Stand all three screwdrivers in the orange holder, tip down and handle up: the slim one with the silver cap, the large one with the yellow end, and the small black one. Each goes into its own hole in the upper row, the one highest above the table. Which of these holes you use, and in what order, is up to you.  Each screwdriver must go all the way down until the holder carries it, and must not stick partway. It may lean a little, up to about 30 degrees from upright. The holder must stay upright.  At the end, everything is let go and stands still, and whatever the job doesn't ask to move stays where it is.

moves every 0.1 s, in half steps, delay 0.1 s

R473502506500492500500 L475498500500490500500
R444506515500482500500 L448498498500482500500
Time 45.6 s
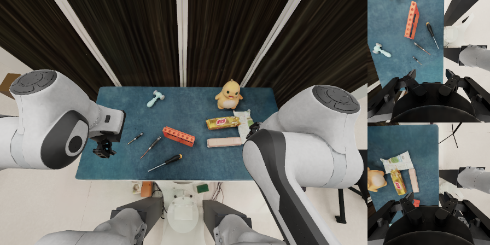C567 R559635278498600496494496400085e554547163 L435633286500600497496497400085e430547170

R417510522500474500490 L421496496500472500500
R400514528500470502490 L406494491500468500500
R394518531500470502493 L401494488499464502500
R418516526500476502500 L424494489499472502500
R420518525499476502494 L426494484499472502500
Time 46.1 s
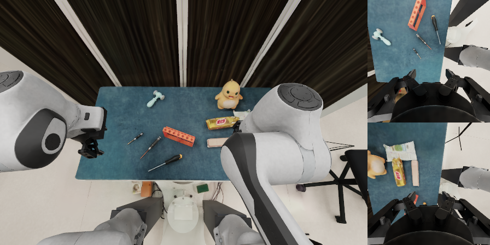C567 R544637281500600497511497401075e556546167 L419633286502600498514498401085e432548169

R416518528499476504494 L424494481499470502500
R406520530499474504494 L414494475497466503500
R420518525499478504500 L429494478497472503500
R418520526499476502495 L427494470496472501500
R414522526499476502495 L428494464496470501500
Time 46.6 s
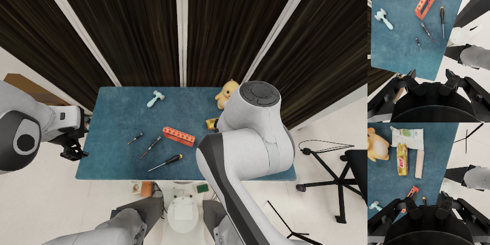C567 R530639285501600498524498403069e556543174 L405632284502600499530498405085e434548169

R404524529499474502494 L418494458496466501500
R419522523497478505500 L434494462496472501500
R415524524497478505494 L434494456496470501500
R414524526497476505494 L433494452494468501500
R404526529497474505495 L426492446494466501500
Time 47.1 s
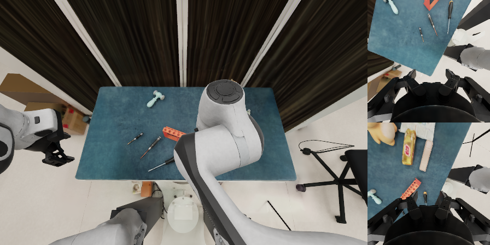C567 R516642289501600498538498407058e554541183 L392631278502600499547498412085e437548168

R417524524497478503500 L440494453494472501500
R415526524497478503495 L441492448496472499500
R412528527497476503494 L442494444496470499500
R404530529499474504495 L433492436496466499500
R422526525499478502500 L446494445496472501500
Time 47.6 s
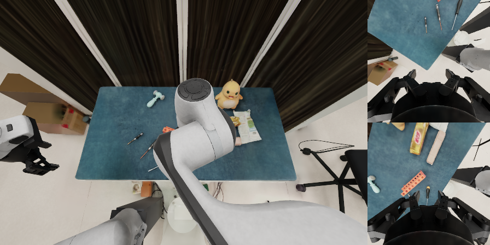C567 R499646293501600499552498414052e550540194 L378630269503600500564498423085e440549168

R420530525499478502494 L449494440496472501500
R418530527498476500494 L450494436494470501500
R411532531500472500500 L444494429494466499500
R424528528500476500500 L455494439496472499500
R423530530500476500495 L456494434496472499500
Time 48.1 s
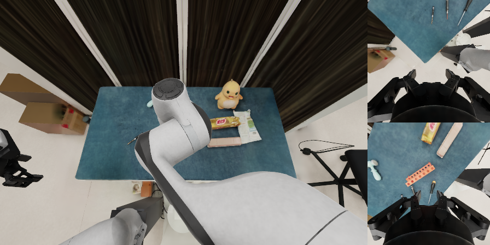C567 R486649295500600498562499421046e547541204 L368630259502600500575498434085e444550167

R419532531500474498495 L457494430496470499500
R412534535501470498500 L453494421496466499500
R425532530500476498500 L462494433496472499500
R421534529500474500500 L479494454496482499500
R419536531500472500500 L494496475496490499500
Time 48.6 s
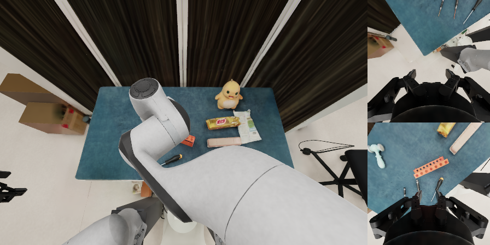C567 R472654299500600498572499431041e542543215 L360629248502600501585498447085e447551167

R410536536502470500500 L501498487494494499500
R423532530502476500500 L504500491494496499500
R419534529500474500500 L504500491494496499500
R417536530500470500500 L504500491494496499500
R407538534500468500500 L503500493
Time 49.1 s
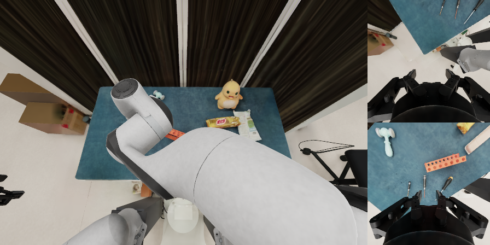C567 R457658303500600499583500444041e535548226 L360629247503600499586497449085e447551167

R422534528500472500500
R419536529500472500500
R417536530500468498500
R409538534501464498500
R428532525500472498500
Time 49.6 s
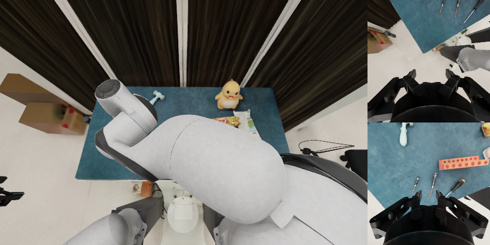C567 R444663307499600500591501459041e529554235 L360628247502600498586497450085e447551167

R426534526499468496500
R424534526499464496500
R426532526499464496500
R445526519497446497500
R468520514497428497500
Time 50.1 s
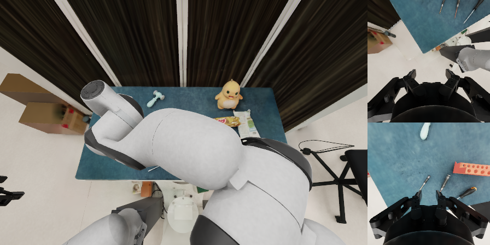C567 R430667310498600501599502484041e523561243 L360628247502600498586497450085e447551167

R486512511499398496500
R498506509499374496500
R502504508499358496500
R503504505499352496500
R503506505499348496500
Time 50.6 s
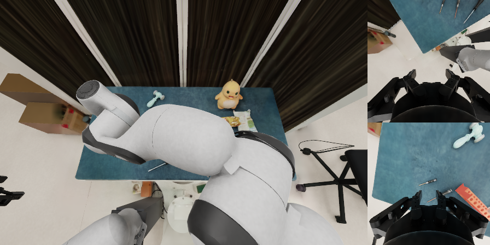C567 R429668311498600501579501562041e524564247 L360628247502600498586497450085e447551167

R503508503499346496500
R503508503499346496500
R503508503499346496500
R503508503497364497500
R500506502497382497500
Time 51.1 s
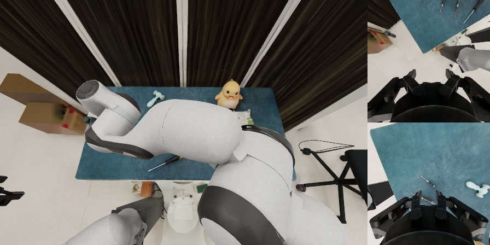C567 R429668311499600501503499600041e527566251 L360629247502600498586497450085e447551167

R501524504495416505500
R501540504493442514500
R503562505491456523500
R506578507488462529500
R506588501485464532500
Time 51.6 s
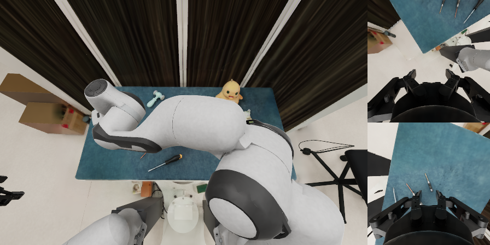C567 R430675313490599496461500592041e532571257 L360629247502600498586497450085e447551167

R505586495483468533500
R500564490486476526500
R495552487485478524500
R490542486487480522500
R490536484487482522500
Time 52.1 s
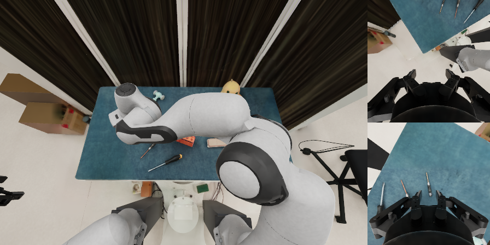C567 R432686314480597487449501586041e537578264 L360629247503600498586497450085e447551167

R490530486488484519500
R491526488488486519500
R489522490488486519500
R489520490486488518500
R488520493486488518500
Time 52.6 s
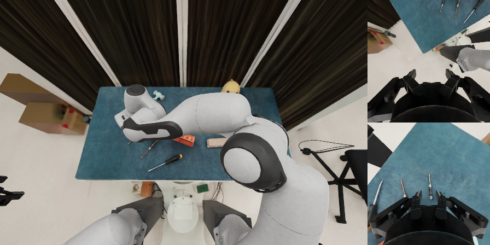C567 R432691313474594480441501581041e541583268 L360629247503600498586497450085e447551167

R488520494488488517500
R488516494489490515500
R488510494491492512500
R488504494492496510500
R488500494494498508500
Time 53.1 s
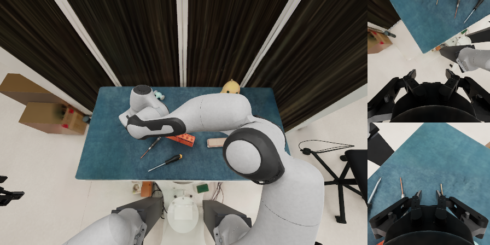C567 R432694313469592476437500578041e543587271 L360629247503600498586497450085e447551167

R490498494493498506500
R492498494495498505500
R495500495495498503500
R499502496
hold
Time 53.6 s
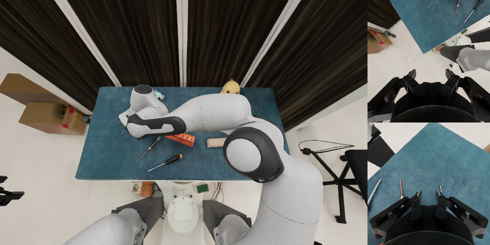C567 R431694312467591474437500578041e543588272 L360629247503600498586497450085e447551167

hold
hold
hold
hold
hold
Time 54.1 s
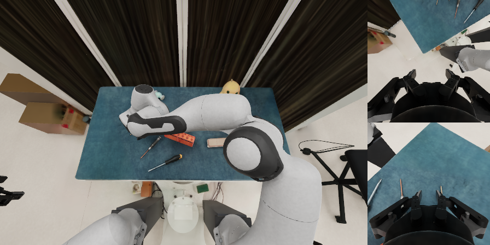C567 R431694312467590472436501577041e543589272 L360629247503600498586497450085e447551167

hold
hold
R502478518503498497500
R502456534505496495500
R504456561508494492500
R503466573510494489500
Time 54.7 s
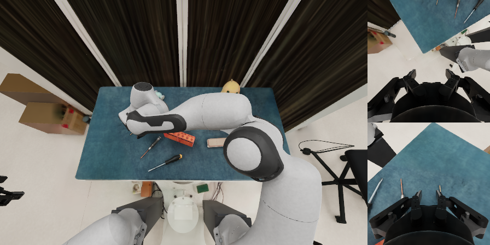C567 R431690315469591472435501576041e543589272 L360629247503600498586497450085e447551167

R503480573512492489500
R498496554510494489500
R496518544510494489500
R494532536510494491500
R496540534510494491500
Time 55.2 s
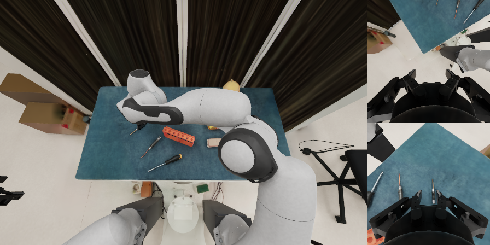C567 R432687325473593474433501574041e539591272 L360629247503600498586497450085e447551167

R498540533510496491500
R500536533510496491500
R499530531512496491500
R499526531512496491500
R499524529512496491500
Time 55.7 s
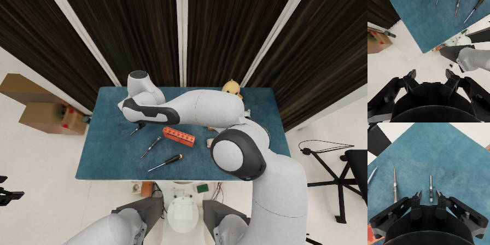C567 R432691327475594475432501573041e536594272 L360629247503600498586497450085e447551167

R501522529510496491500
R500520525510496491500
R501516520509498494500
R500514518509498494500
R500512516509498494500
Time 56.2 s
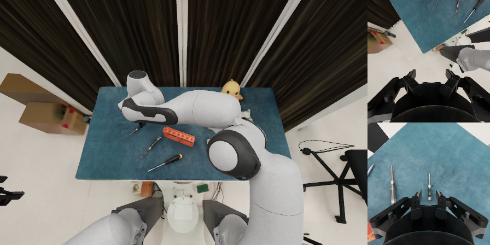C567 R432693329476594476431501572041e535595273 L360629247503600498586497450085e447551167

R502510516509498494500
R501510514509498494500
R498510511507498494500
R497506507505500497500
R499504504
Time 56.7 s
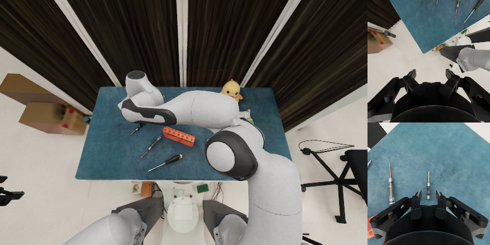C567 R432694330479595479430500571041e534596272 L360629247503600498586497450085e447551167

hold
hold
hold
hold
hold
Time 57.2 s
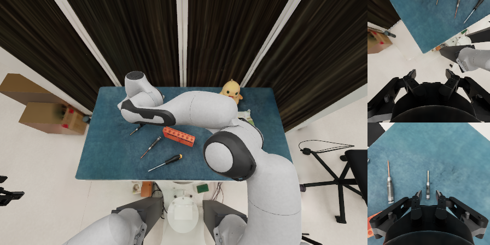C567 R432694331480596479430500572041e533596272 L360629247503600498586497450085e447551167

hold
R500504498
R501510498
R501512498
R502516500
R502520500
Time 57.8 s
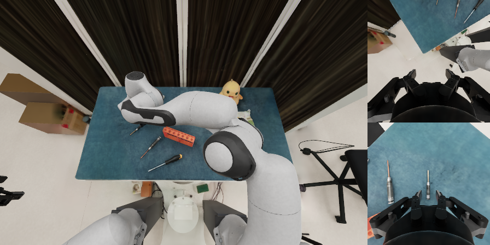C567 R432695331480596479430501572041e533596272 L360629247503600498586497450085e447551167

R500516500
R500516500
R500518500
R500514500
R500516500
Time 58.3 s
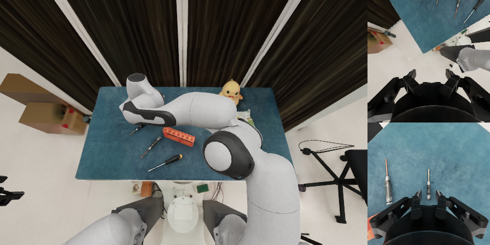C567 R433698331480596479431501572041e533598273 L360629247503600498586497450085e447551167

R498518499
R498518499
R498520499
R498520499
R496520499
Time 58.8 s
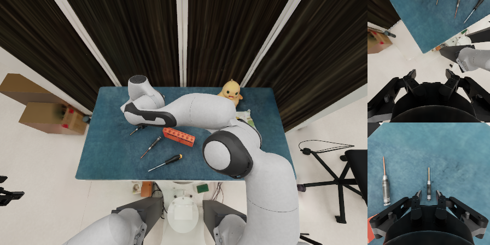C567 R433701331480596479431501572041e533599273 L360629247503600498586497450085e447551167

R496520499
R496520499
R494518501
R494520501
R494520501
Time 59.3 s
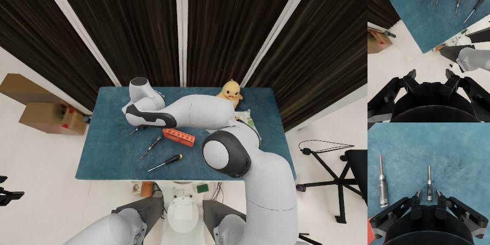C567 R433704330480596479431501572041e533600274 L360629247503600498586497450085e447551167

R494524501
R494530501
R494534501
R500500500500500500500
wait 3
R500500500500500500460
R500500500500500500460
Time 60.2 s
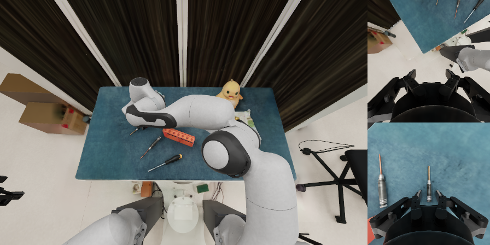C567 R433703331479596479431501572038e533601274 L360629247503600498586497450085e447551167

R500502500500500500462
R503504495500500500472
R503506493498500499482
R504506493498500499489
R504506493498500499489
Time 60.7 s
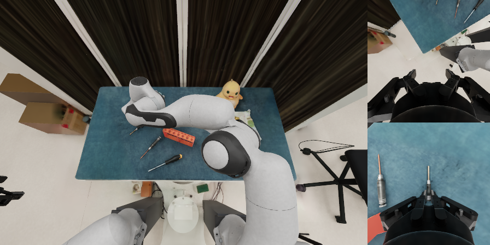C567 R433703331479596480431500573011e532599273 L360629247503600498586497450085e447551167

R504506493498500499489
R504506493
R504506493
R504506493
R504506493
R504506493
R504506493
R504506493
R504506493
R504506493
R504506493
R504506493
R504506493
R508476492504496493490
R514448489509494488490
R525420482519490477490
R538396477530486468490
R555382471538486460490
R569380463541484457490
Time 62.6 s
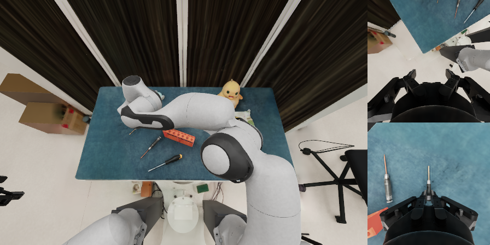C567 R434692329491599491427500568011e531588268 L360629247503600498586497450085e447551167

R586386455543484457490
R599394450546484458490
R610402445546486458490
R616406442546486460490
R619410439547486462490
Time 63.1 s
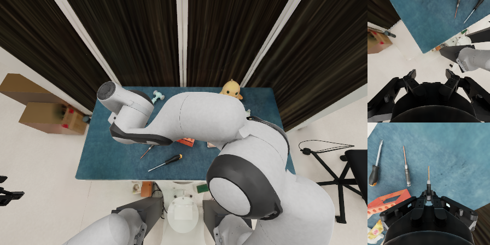C567 R445676323511598514421500561011e532569255 L360629247503600498586497450085e447551167

R621412439549486462490
R617418440548486466490
R614426442546486469490
R594442453537488475490
R590448456540486476490
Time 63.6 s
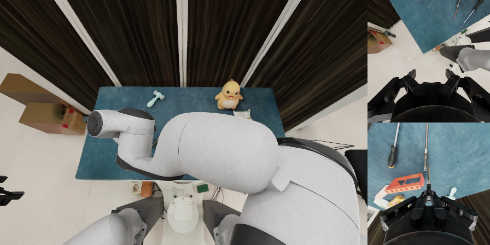C567 R462664315528587540417502555011e535553237 L360629247503600498586497450085e447551167

R588450457542484478490
R569460463533486484490
R571462461537486483490
R572460465539484481490
R559468470531486484490
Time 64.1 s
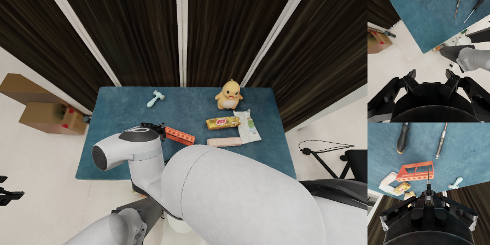C567 R474657310535573559413502549011e537546222 L360629247503600498586497450085e447551167

R559472472533486484490
R554474477535486484490
R551478480534488486490
R549482482533488484490
R544482486533490484490
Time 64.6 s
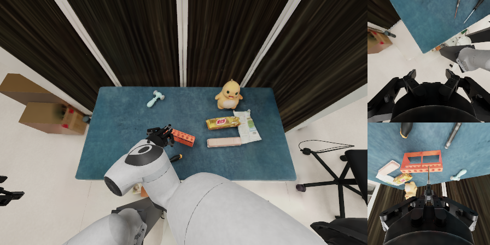C567 R483655307536556575410501543011e538543214 L360629247503600498586497450085e447551167

R538484489533490484490
R528486489528492487490
R523490493528490487490
R518492498528490487490
R516498500530488487490
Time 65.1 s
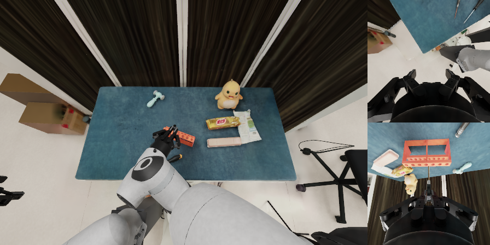C567 R488653307536540584408501539011e538543213 L360629247503600498586497450085e447551167

R512504499528490489490
R505506497519492492490
R499506494511494495490
R494500493507496496490
R494496493505496497490
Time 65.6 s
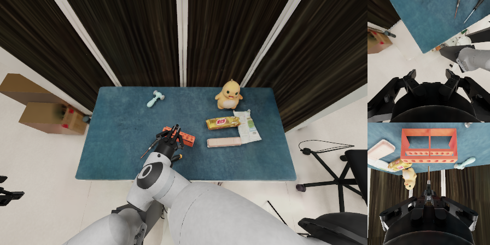C567 R490655308535532588407501537011e537544215 L360629247503600498586497450085e447551167

R494494493505496497490
R494496493505496497490
R497498495
R501500496
hold
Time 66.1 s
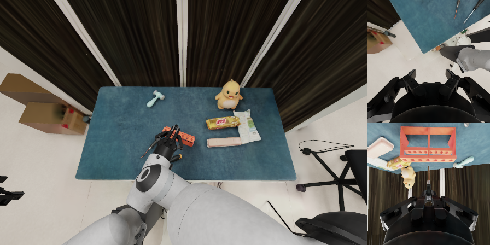C567 R489654307534530589406501535011e536544215 L360629247503600498586497450085e447551167

hold
hold
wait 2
R504508507
R505514511
R505518513
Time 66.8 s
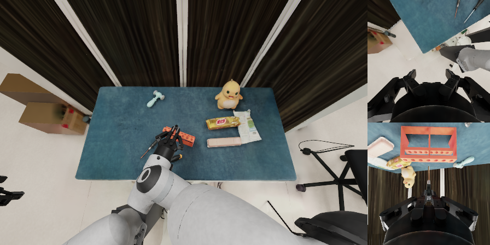C567 R489654307534529590406501535011e536544216 L360629247502600498586497450085e447551167

R505520513
R504522509
R502522508
R501522506
R501516506
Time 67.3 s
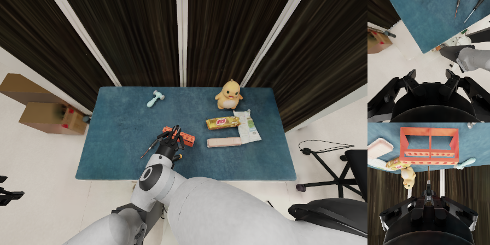C567 R490658308533529590406501535011e536545219 L360629247502600498586497450085e447551167

R499512506
R499506506
R500504508
R498502509
R498502509
R497502507
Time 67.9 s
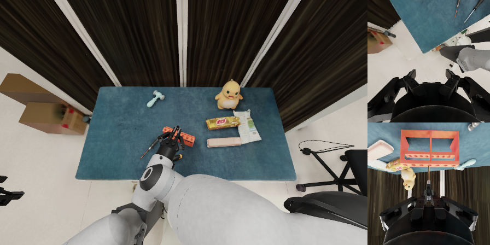C567 R491659308534529590406501535011e536545221 L360629247502600498586497450085e447551167

R497502505
R497502503
R496500501
R496500499
R496498499
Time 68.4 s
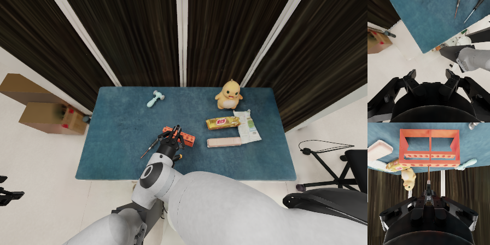C567 R491659309534530589407501536011e535546221 L360629247503600498586497450085e447551167

hold
hold
hold
hold
hold
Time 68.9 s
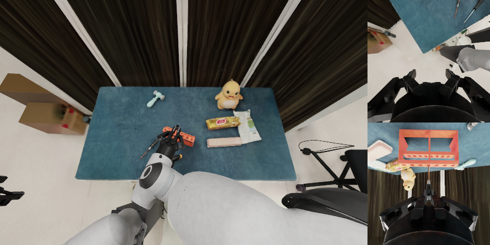C567 R490659309534530589406501535011e535546222 L360629247503600498586497450085e447551167

R501502498
R501506498
R501512498
R502516500
R502516500
R500518502
R499518504
R497516505
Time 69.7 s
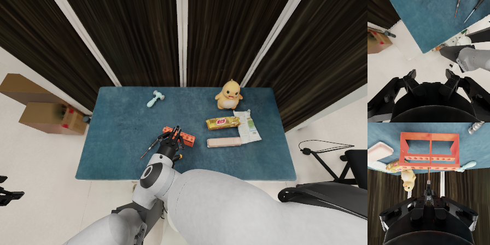C567 R490662309534530589406503535011e535547223 L360629247503600498586497450085e447551167

R497516503
R499518502
R498516500
R500518500
R500520500
